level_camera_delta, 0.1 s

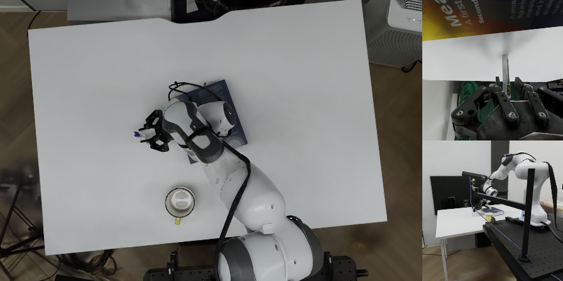R -215 1171 66, -80 58 -15, 18 0 -98, 32. Camera 1237, 1 100 4, 100 -1 0

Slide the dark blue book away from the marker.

R499496501500500501522
